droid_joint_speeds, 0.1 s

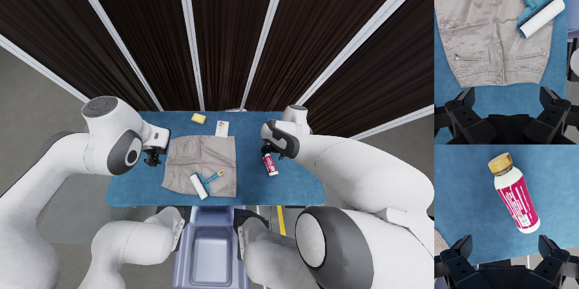R joints 8 9 -14 -131 -3 116 -44, 414 -314 145, -41 -4 -91, -8 -99 8, 85. L joints 1 -41 1 -153 0 111 45, 327 257 319, -1 -1 -100, -100 -2 1, 85. Camera 190 -3 874, 35 3 -94, 11 -99 1

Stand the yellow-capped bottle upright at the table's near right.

[0.00, 0.13, 0.01, 0.07, -0.05, 0.03, -0.18, 0.00, 0.00, 0.00, 0.00, 0.00, 0.00, 0.00, 0.00, 0.00]
